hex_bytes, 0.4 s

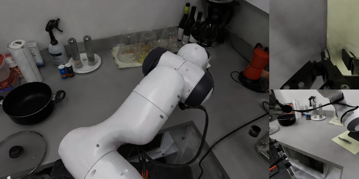R 331 858 862, 4 93 36, -98 -3 21, 30. Camera 874, 0 73 69, 100 0 0

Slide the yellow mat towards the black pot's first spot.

8778547E3809879801A8E
